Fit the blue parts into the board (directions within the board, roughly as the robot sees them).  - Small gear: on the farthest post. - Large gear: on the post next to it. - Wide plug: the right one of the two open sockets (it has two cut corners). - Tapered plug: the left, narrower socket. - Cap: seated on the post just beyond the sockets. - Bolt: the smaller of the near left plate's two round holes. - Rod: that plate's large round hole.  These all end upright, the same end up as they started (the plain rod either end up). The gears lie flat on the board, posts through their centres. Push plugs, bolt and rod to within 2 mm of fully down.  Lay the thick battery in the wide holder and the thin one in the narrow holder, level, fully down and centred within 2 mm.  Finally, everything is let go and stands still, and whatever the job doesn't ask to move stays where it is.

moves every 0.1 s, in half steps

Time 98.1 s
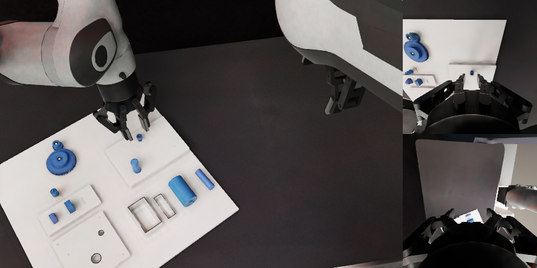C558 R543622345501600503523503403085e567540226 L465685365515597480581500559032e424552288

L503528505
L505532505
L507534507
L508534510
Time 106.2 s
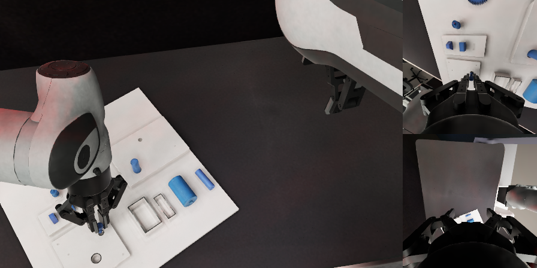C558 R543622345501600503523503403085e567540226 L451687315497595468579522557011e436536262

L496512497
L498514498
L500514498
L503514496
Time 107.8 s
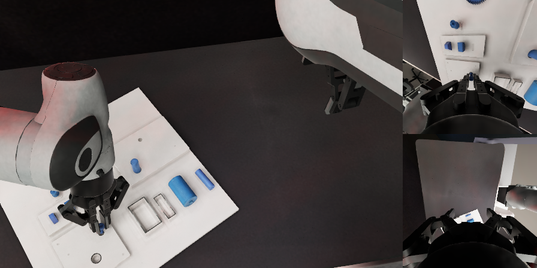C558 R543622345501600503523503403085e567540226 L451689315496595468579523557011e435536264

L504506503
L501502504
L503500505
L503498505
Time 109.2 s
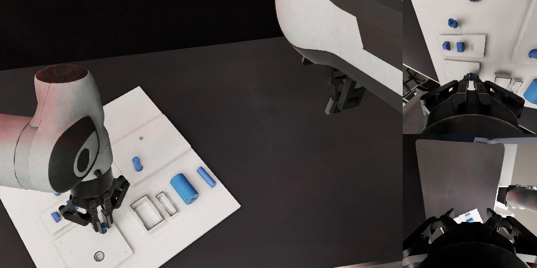C558 R543622345501600503523503403085e567540226 L452689315502595470580517558011e434536264

L483500483518500481490
L481500482517502483490
L483502481517502485490
L483502481515502486490
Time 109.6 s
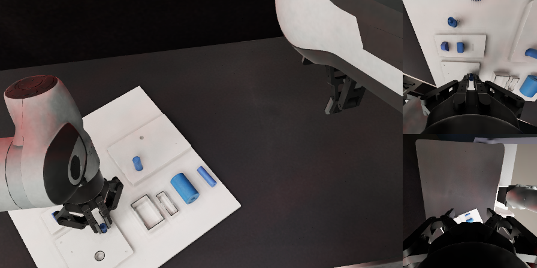C558 R543622345501600503523503403085e567540226 L452690315512597477580504559011e436535261

L485504481512502492490
L487506481507502497490
L487504481
L487502481
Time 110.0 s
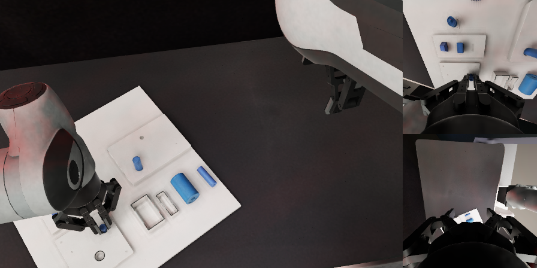C558 R543622345501600503523503403085e567540226 L451691315514597480581501559011e436535261

L487502481
L487502481
L487502481
L487502481
L487502481
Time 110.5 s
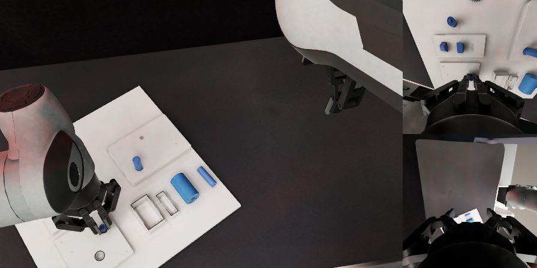C558 R543622345501600503523503403085e567540226 L451691315514597481581499559011e437535260

L487502481
L489502484
L489502484
L489502484
L489502484
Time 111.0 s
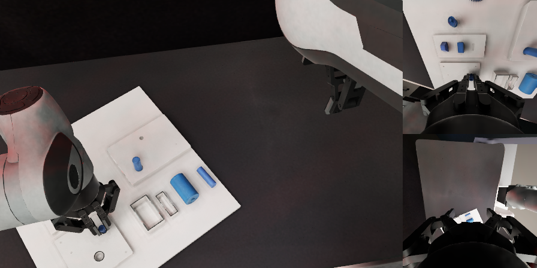C558 R543622345501600503523503403085e567540226 L451691315514597482581499559011e437535259

L490502486
L492502486
L494502489
L494502489
L496502489
L496502489
L496502489
L496502489
L496502489
L496502489
L496502489
L496502489
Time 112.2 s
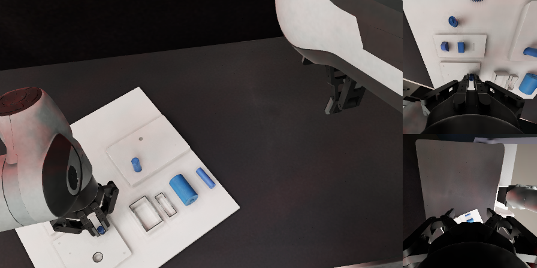C558 R543622345501600503523503403085e567540226 L450691314514597482581499559011e437535259

L495502491496500499514
L497500493496500499514
L497500493496500499514
L501496504498500500505
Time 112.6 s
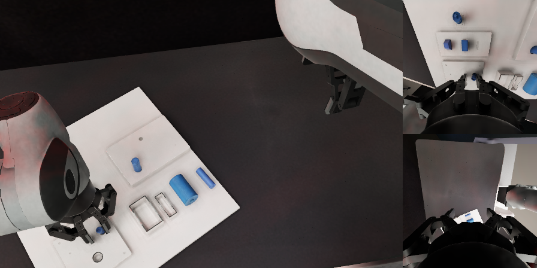C558 R543622345501600503523503403085e567540226 L449691312514597481581500559026e437535259

L506478511
L505460509
L506436509
L504412511
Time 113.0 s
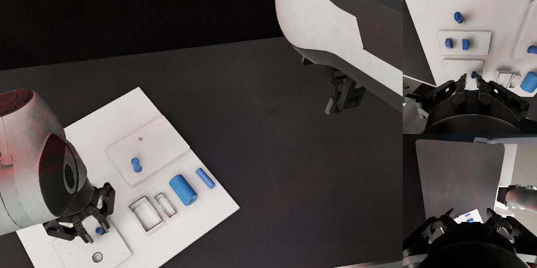C558 R543622345501600503523503403085e567540226 L449689312516597480580499560025e440534255

L511410528500502502509
L520414548500504502509
L539434578498504498506
L558454599497502493500
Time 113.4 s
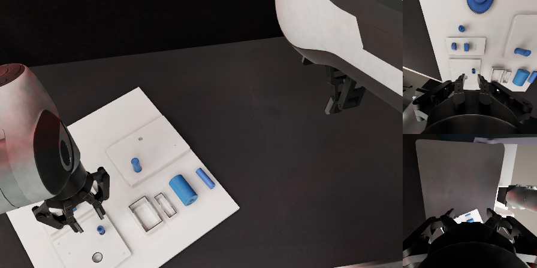C558 R543622345501600503523503403085e567540226 L449679316513597480581501559034e447533247

L574472625492500490500
L582486644488500490500
L584494649484498485500
L580500648485496483500
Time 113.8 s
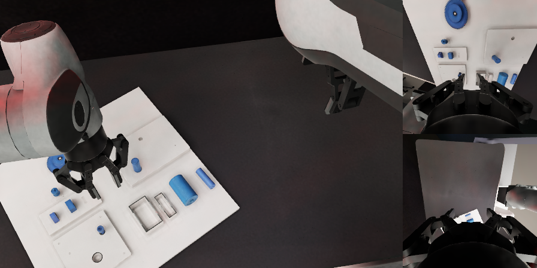C558 R543622345501600503523503403085e567540226 L456676331513597478582502557034e440535257

L567508628485494483500
L554512609486494487500
L541522580487496492500
L532528558491498494500
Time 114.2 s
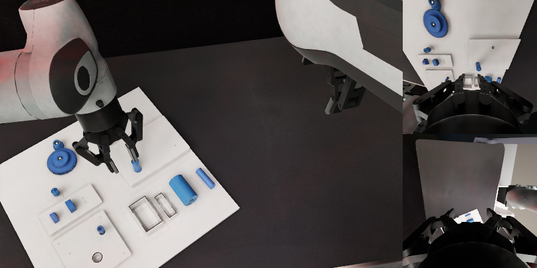C558 R543622345501600503523503403085e567540226 L462677343519595475581499558034e429539270

L525522541492498497500
L517514531494498499500
L513506529
L509502530
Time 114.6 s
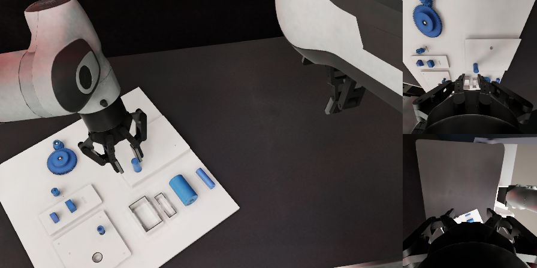C558 R543622345501600503523503403085e567540226 L463679343521594473581498558034e426542274

L509500530
L509500530
L510500526
L509500520
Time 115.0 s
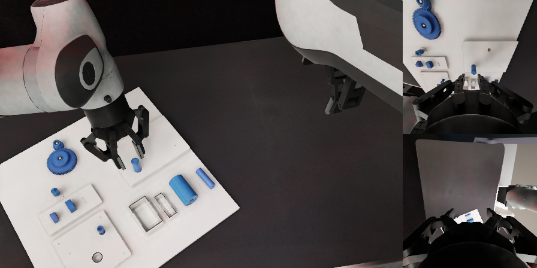C558 R543622345501600503523503403085e567540226 L464680346520594473581499559034e426543276

L504500513
L501498506
hold
L498498498
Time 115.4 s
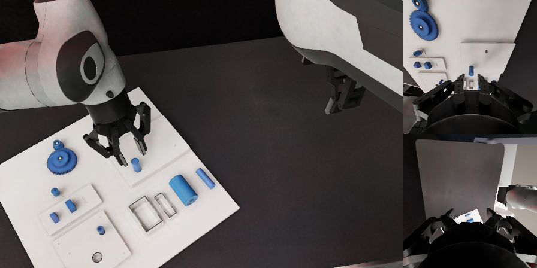C558 R543622345501600503523503403085e567540226 L465680347521594472581500559034e425544278

L498496498
L499498496
L499498496
L499498496
L499498496
L499498496
L499498496
L498510498
L500522500
L500538500
L502552502
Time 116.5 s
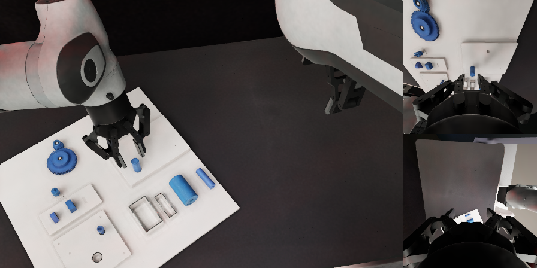C558 R543622345501600503523503403085e567540226 L464681347519594472581501558034e425544278

L505558507
L507558507
L506550509
L506540511
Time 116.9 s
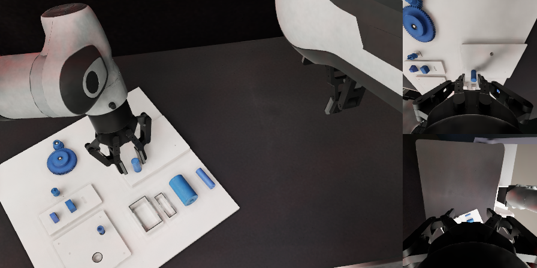C558 R543622345501600503523503403085e567540226 L464687346519594471582501558034e423547282

L506528513
L506520513
L507516516
L505514515
L505514515
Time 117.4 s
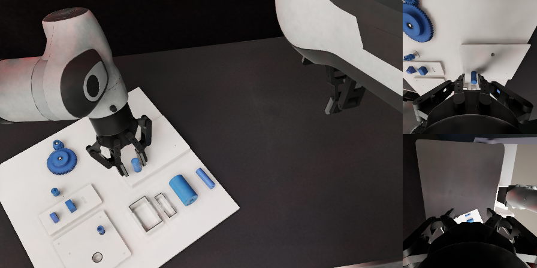C558 R543622345501600503523503403085e567540226 L464688346519594471581501558034e423548283

L505514515
L506512511
L505510509
L503504507
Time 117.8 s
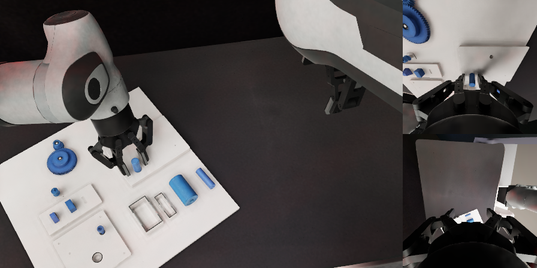C558 R543622345501600503523503403085e567540226 L465690347520594472581500559034e422549284

L501500504
hold
hold
hold
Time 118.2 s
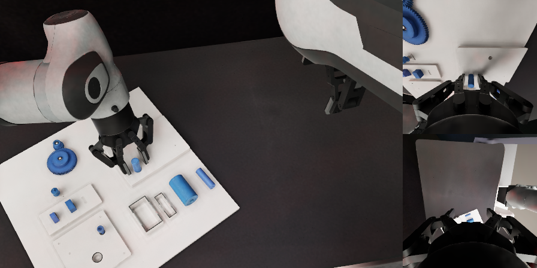C558 R543622345501600503523503403085e567540226 L465690348521594473581499559034e422549285

hold
hold
L498498498500500502466
L498498498500500502466
L498498498500500502469
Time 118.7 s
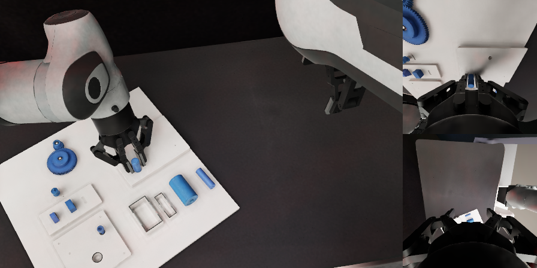C558 R543622345501600503523503403085e567540226 L465690348520594473581500559018e422549285

L498498498500500500479
L498498498500500500485
L498498498500500500485
L498498498500500500485
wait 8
L499484494
L497470491
L498446489
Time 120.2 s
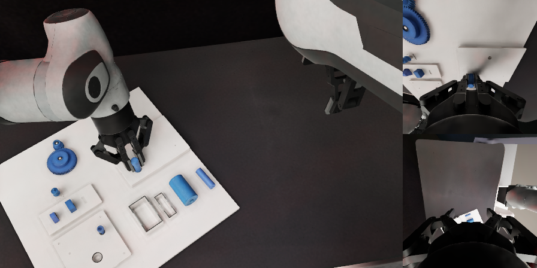C558 R543622345501600503523503403085e567540226 L465689348520594473581500559015e423548283

L498424487
L489426468496508497490
L481436446492514497490
L470458407489526496490
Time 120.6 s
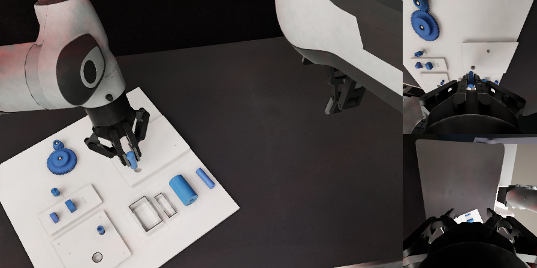C558 R543622345501600503523503403085e567540226 L464680345519594471583501556015e426543277

L462478382485534493490
L454490356481542491490
L451494341481548491490
L451494341481548491490
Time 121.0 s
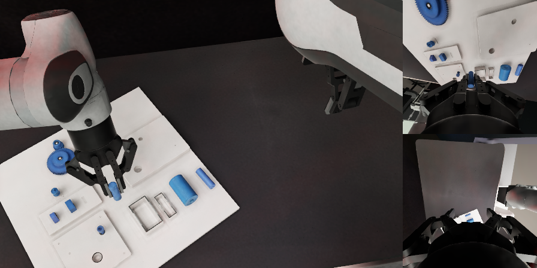C558 R543622345501600503523503403085e567540226 L457679326515590459592502538015e429539268

L452492347483548491490
L458496369485542493490
L465502388487536494490
L477522423493524495490
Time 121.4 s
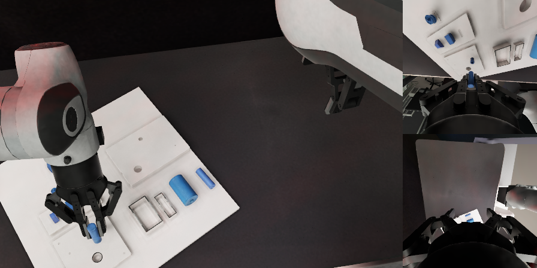C558 R543622345501600503523503403085e567540226 L451679309509586450598502521015e435535261

L487540449495514495490
L495546473499508496490
L498548489501506496490e464516542
L504538499
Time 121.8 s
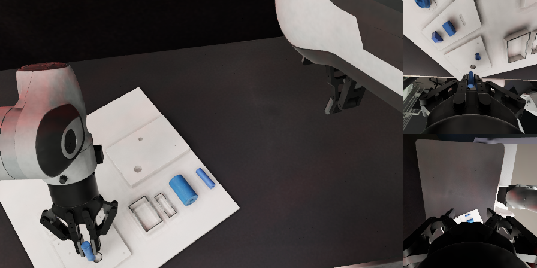C558 R543622345501600503523503403085e567540226 L449684302506585448599502515015e435536261

L508528503
L511520506
L511516506
L509512506
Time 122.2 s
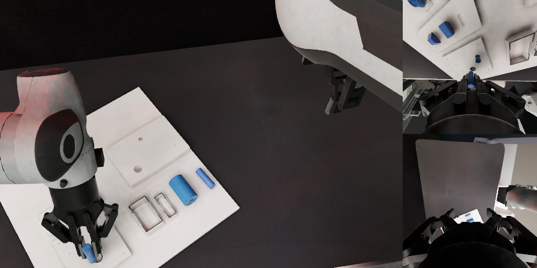C558 R543622345501600503523503403085e567540226 L449686302507585448599501514015e433536264

L507508505
L503502507
L501500506
L499498506
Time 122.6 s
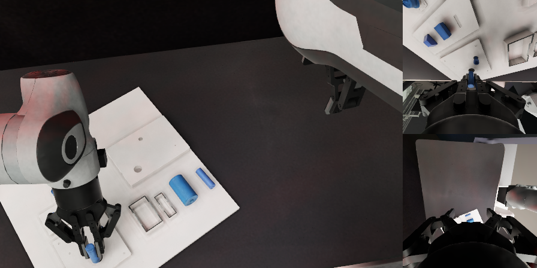C558 R543622345501600503523503403085e567540226 L450687302507585448599500514015e431537265

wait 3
L498498498
L498498498
L498498498
L498498498
L498498498
L498498498
L498498498
L498504498
L498510498
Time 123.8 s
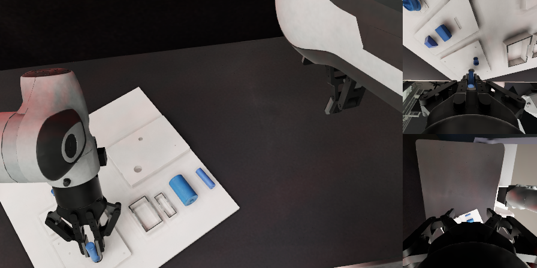C558 R543622345501600503523503403085e567540226 L450687303507585448599500514015e431537266

L500514498
L502516498
L504514501
L504512503
